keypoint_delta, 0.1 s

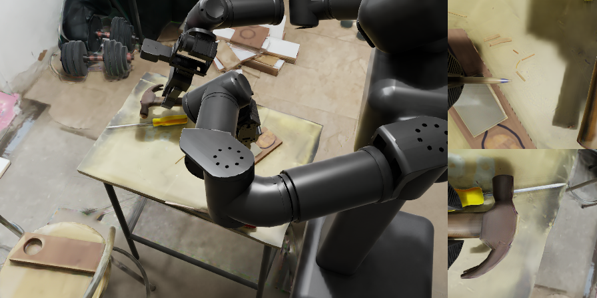R -167 954 836, -43 90 3, 4 -1 100, 31. L 37 954 659, -3 98 19, 99 -1 17, 7. Camera 1023, 0 82 57, 100 0 0

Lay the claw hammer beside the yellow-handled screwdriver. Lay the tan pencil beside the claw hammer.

R498502521503500545507500482 L464500494483500500499500496
